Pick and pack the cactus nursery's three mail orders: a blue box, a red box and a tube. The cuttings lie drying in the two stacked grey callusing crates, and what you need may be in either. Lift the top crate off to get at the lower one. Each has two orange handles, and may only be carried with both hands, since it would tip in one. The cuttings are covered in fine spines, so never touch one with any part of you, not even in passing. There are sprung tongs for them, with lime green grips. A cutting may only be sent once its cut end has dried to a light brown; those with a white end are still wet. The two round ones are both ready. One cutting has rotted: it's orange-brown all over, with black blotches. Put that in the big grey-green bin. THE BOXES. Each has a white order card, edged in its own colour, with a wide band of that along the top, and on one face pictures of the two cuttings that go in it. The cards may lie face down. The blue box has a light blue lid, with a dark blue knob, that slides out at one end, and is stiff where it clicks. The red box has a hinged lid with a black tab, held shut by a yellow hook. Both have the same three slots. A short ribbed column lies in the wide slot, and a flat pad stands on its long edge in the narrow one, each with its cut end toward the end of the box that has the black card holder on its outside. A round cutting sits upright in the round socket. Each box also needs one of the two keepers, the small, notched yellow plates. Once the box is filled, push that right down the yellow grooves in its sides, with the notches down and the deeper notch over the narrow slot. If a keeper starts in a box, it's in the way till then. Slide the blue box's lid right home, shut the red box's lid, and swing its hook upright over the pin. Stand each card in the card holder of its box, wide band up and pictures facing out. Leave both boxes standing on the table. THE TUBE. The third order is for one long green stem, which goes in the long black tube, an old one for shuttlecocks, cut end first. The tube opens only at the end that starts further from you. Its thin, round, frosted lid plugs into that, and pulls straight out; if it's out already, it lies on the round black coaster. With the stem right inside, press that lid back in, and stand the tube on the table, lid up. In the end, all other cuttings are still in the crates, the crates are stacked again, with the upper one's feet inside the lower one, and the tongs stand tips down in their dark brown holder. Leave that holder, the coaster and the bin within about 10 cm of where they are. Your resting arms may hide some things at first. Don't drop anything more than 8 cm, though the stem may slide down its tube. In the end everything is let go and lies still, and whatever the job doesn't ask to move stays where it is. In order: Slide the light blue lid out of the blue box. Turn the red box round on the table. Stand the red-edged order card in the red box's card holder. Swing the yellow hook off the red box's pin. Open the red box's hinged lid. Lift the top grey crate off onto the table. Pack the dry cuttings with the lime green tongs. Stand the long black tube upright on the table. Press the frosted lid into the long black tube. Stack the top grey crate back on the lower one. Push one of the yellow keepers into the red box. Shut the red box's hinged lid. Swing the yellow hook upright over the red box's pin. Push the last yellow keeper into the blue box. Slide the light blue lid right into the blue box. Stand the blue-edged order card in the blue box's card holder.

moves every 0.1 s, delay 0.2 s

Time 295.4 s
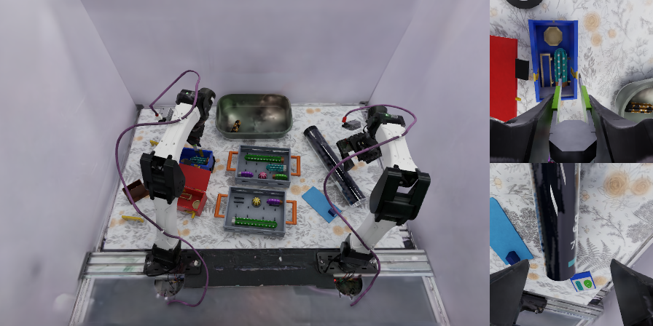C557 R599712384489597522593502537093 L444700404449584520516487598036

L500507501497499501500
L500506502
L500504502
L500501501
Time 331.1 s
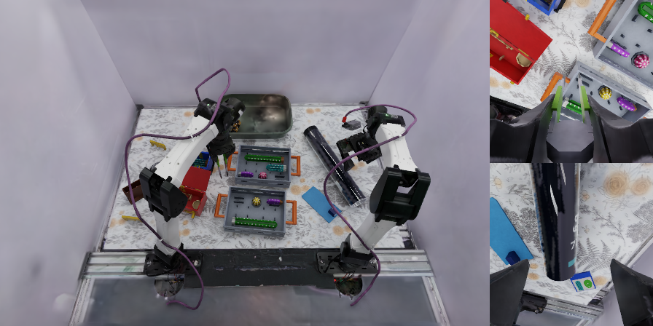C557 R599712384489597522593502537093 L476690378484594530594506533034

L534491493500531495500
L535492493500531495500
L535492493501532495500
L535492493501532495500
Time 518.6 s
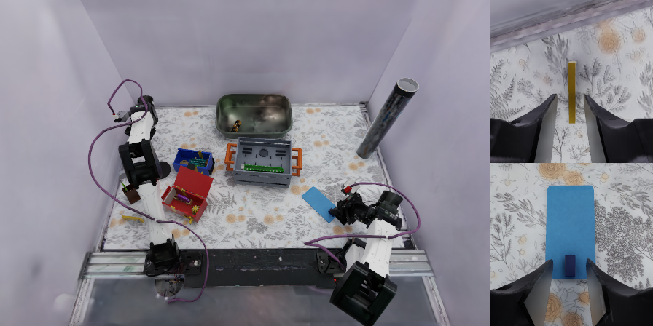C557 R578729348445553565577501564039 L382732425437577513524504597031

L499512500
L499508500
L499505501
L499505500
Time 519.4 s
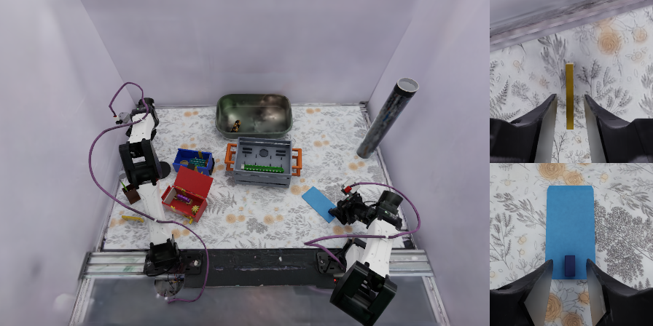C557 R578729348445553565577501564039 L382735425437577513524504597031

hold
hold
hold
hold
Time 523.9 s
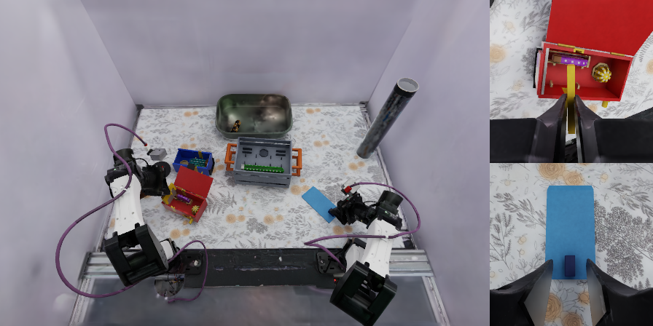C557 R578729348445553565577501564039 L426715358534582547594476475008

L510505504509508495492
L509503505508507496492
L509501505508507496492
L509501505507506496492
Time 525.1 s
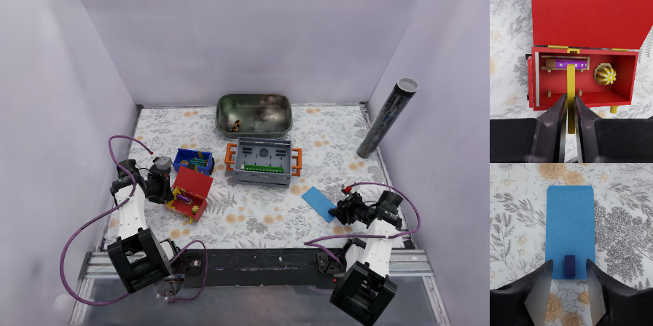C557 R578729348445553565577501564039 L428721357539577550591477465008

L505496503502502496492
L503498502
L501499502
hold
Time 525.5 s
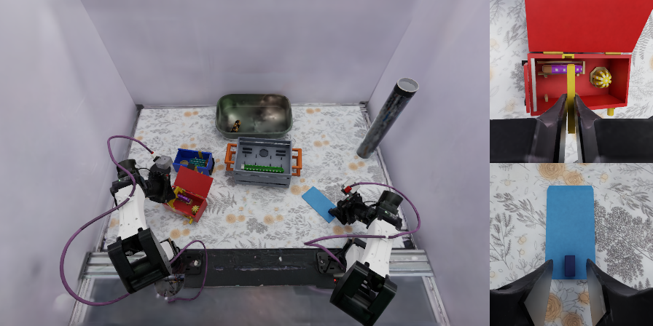C557 R578729348445553565577501564039 L430720358543574551589475462008

hold
hold
L499499501
L499498501
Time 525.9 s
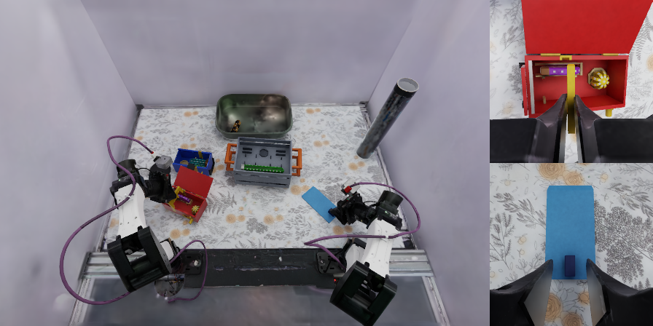C557 R578729348445553565577501564039 L430720358544574551589474462008

L499498501
L499498501
L499498501
L499498501
L499498501
L499499501
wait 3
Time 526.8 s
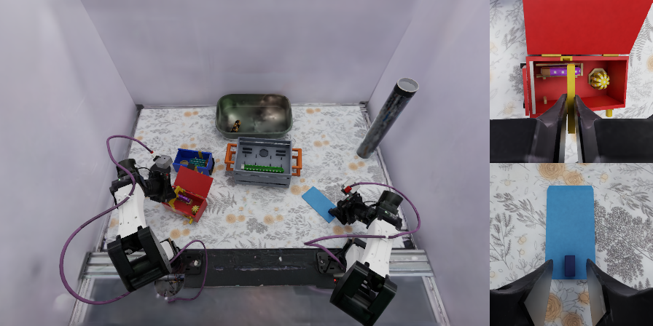C557 R578729348445553565577501564039 L430720358544574551589474462008

L500502502
L501504504500500502492
L501504505
L500504504
L501504502
L500504500
L501504500
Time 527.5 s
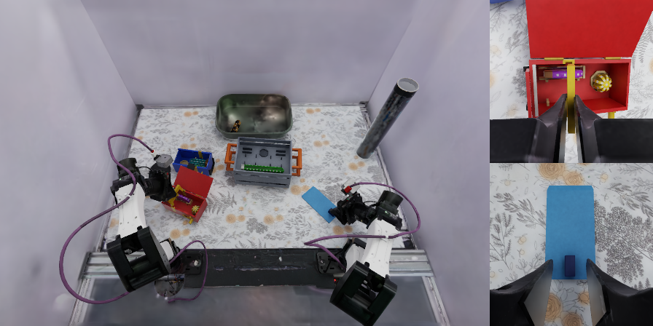C557 R578729348445553565577501564039 L430720360543574552589476461008

L501504499
L501504499
L501503498
L501503498
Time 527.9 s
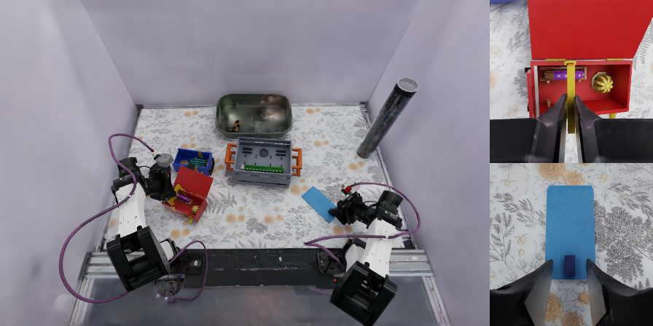C557 R578729348445553565577501564039 L430720360542574552589476462008

L501503498
L501503498
L501503498
L501503498
L501502498
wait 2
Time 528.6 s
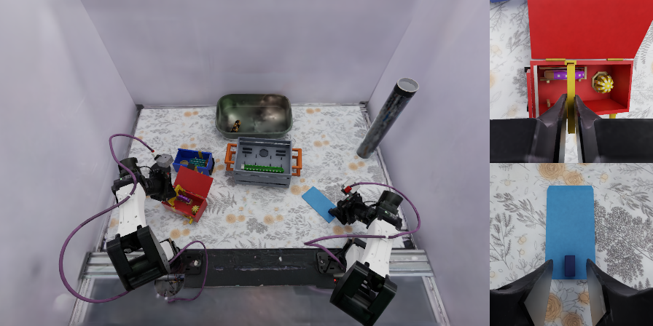C557 R578729348445553565577501564039 L430721360542575552589476462008

hold
L502500499497501501492
L503501499494502502492
L503501499495502502492
L500498500496501502492
L497493502
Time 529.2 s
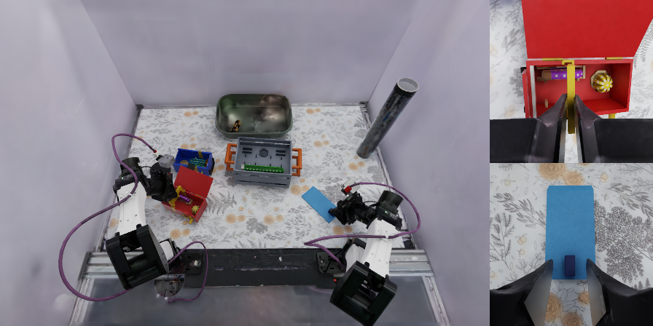C557 R578729348445553565577501564039 L432723359543577547588475461008

L497492502
L497492502
L497492502
L497493502
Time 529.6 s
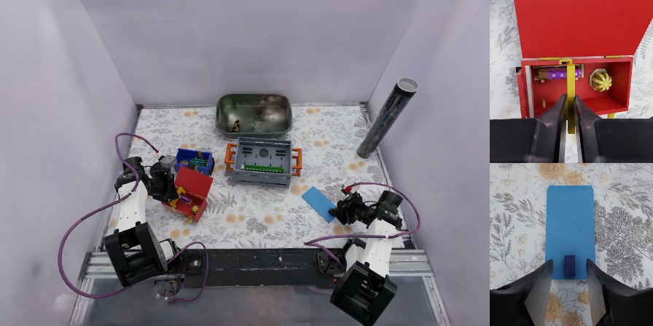C557 R578729348445553565577501564039 L432723359542578546589475461008

L499495502
L500498500
hold
hold
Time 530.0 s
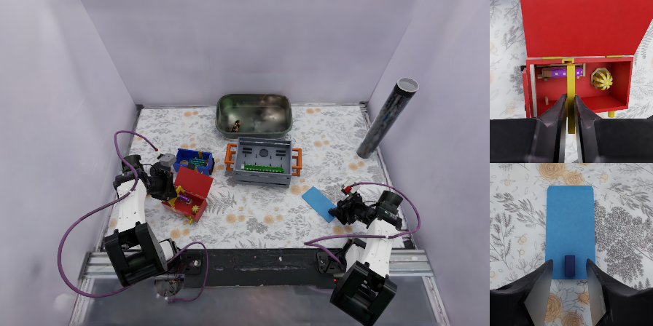C557 R578729348445553565577501564039 L431721359541578546589476461008

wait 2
L501499502503500499492
L501498503505500499492
L501498503505500499492
L502498503505500499492
L503499501504500498492
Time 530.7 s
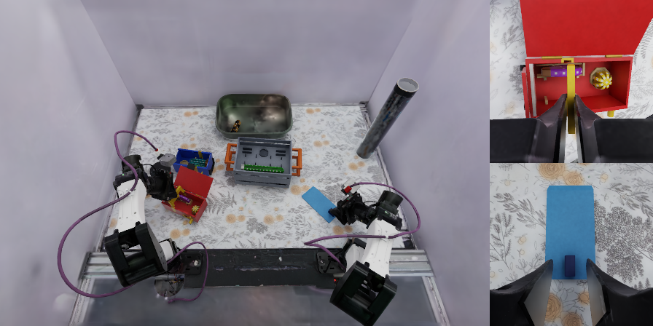C557 R578729348445553565577501564039 L431721360541578547589477461008

L504500500503501498492
L504501500502501498492
L504502500502501498492
L503502499
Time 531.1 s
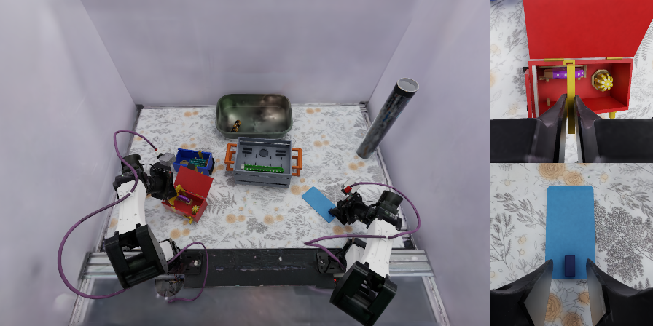C557 R578729348445553565577501564039 L431720360541577548589478461008

L503502499
L502501499
hold
hold
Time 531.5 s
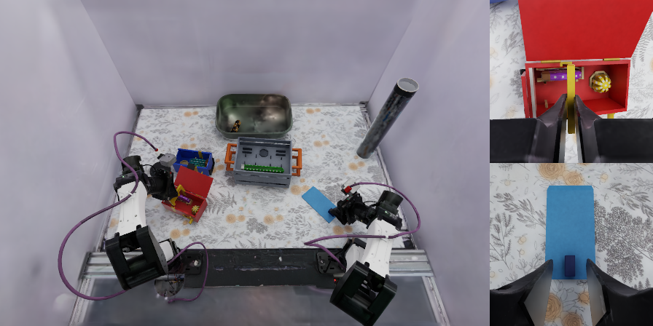C557 R578729348445553565577501564039 L432720360542576549589477460008

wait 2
L499502499
L499503499498499501492
L498504500
L497505500497499502492
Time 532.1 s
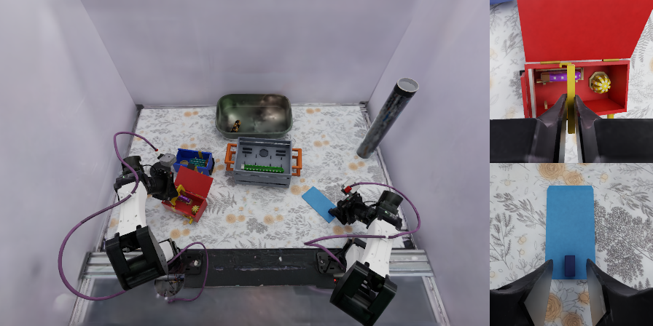C557 R578729348445553565577501564039 L432721360543576549588477460008

L497505500497499502492
L498505500497499502492
L497505500497499502492
L497505500497499502492
L496505499497499502492
L497505499497499502492
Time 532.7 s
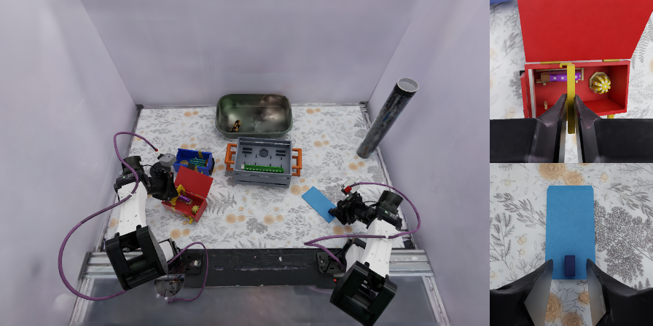C557 R578729348445553565577501564039 L432721360542576549589476460008

L497504499498499502492
L498502500
L498501500
hold
hold
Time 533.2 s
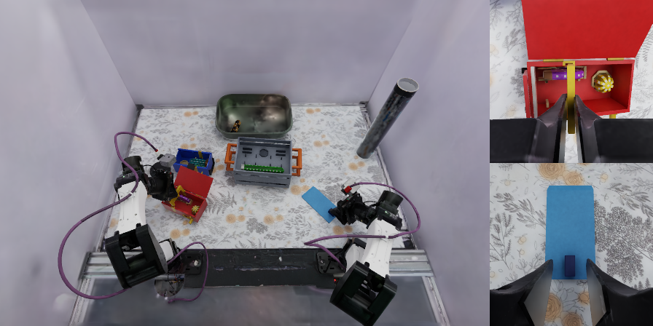C557 R578729348445553565577501564039 L431722360541577549590477462008

hold
hold
L500500501
L498500501
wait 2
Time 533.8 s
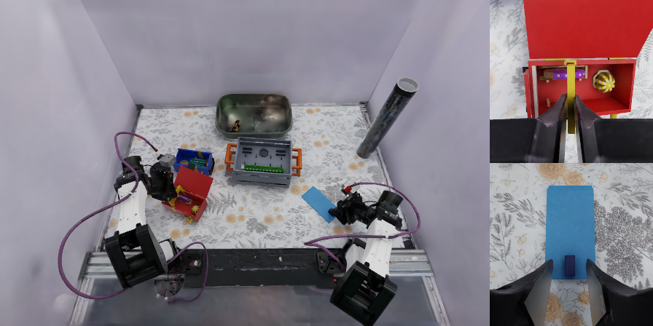C557 R578729348445553565577501564039 L431722360540578548590477462008

hold
hold
hold
hold
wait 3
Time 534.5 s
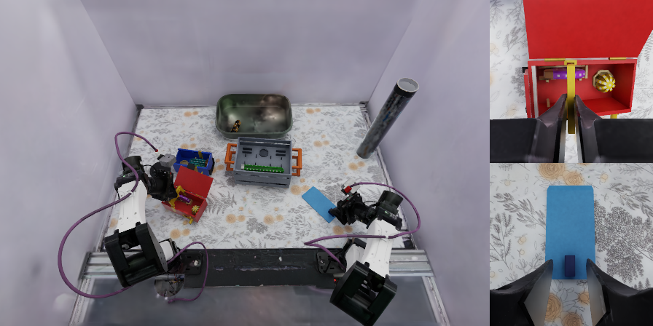C557 R578729348445553565577501564039 L431722360541578548589477462008

hold
hold
hold
hold
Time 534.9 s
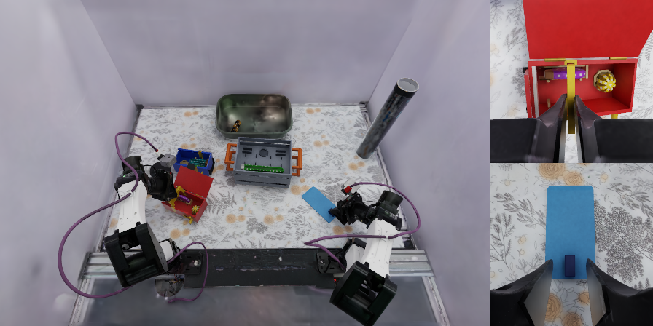C557 R578729348445553565577501564039 L431722360541578548589477461008

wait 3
L500500501502500500492
L499502501503500500492
L500503500504500503492
L501504500505500506492
L503506498505500509492
L503509496505500511492
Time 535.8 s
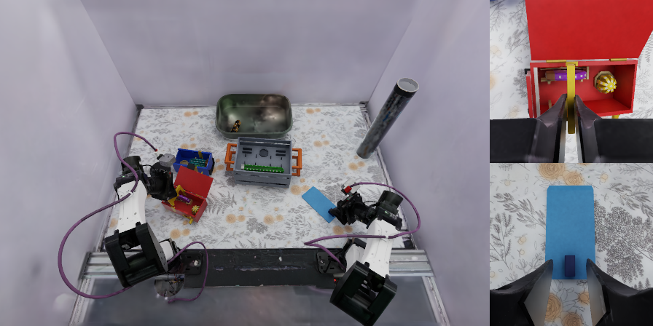C557 R578729348445553565577501564039 L430721361540576551589479461008

L502511496503499512492
L500512496503497512492
L498512497503496512492
L498512498503495513492
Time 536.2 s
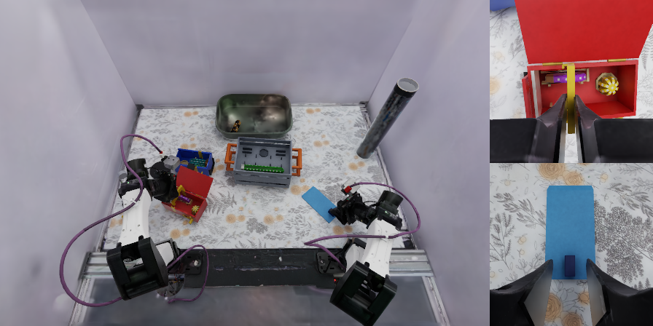C557 R578729348445553565577501564039 L432722360535576554589490456008

L497514498502495511492
L496516498501495509492
L494519497499494506492
L493522496497494505492
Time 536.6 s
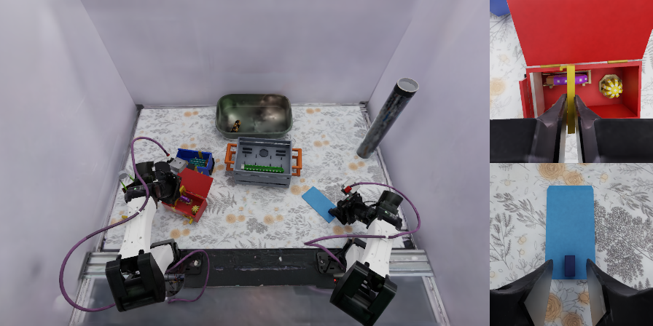C557 R578729348445553565577501564039 L434722360529576559589500455008

L493523495496494504492
L493526494495495504492
L493528491494495504492
L493529489493495504492
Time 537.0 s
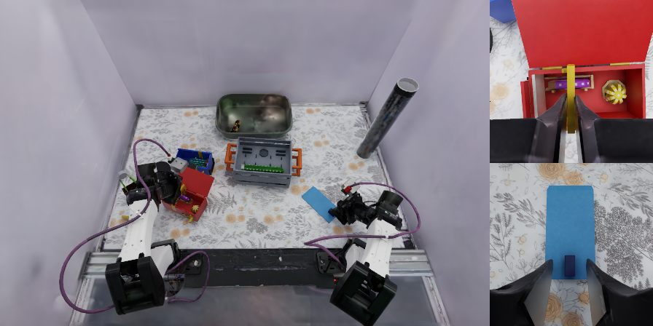C557 R578729348445553565577501564039 L434722362529573562589502455008

L493530487492495504492
L493532485491494504492
L493533483490494504492
L493532481489494504492
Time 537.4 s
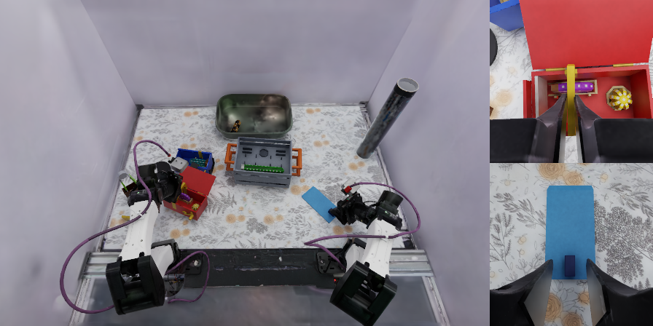C557 R578729348445553565577501564039 L434723364529570565589504455008

L492531479487494504492
L493531478487494504492
L493531478486494504492
L493531478486494504492
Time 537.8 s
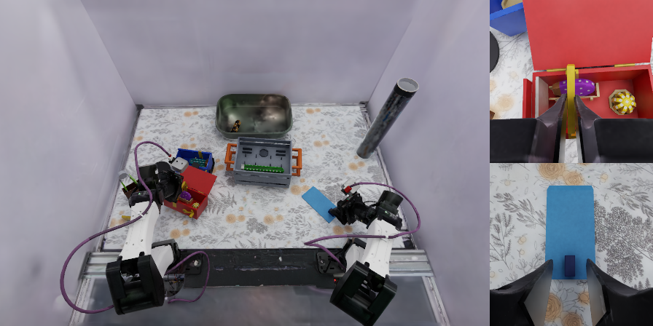C557 R578729348445553565577501564039 L434723365529569566589506455008

L492530478486494504492
L492530478486494504492
L492530478487494504492
L492529478486494504492
L492529477486494504492
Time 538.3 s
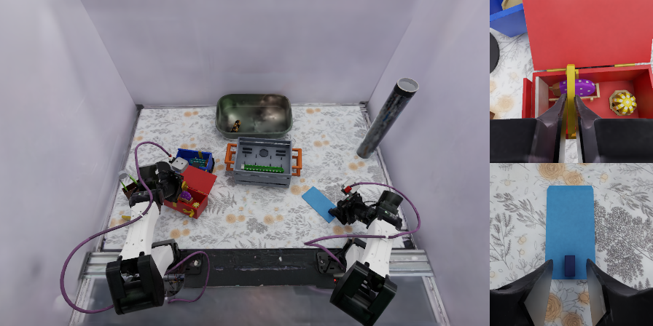C557 R578729348445553565577501564039 L434723365530569566589506455008

L492528478486494504492
L492528477486494504492
L492526477486494504492
L492524478486494504492
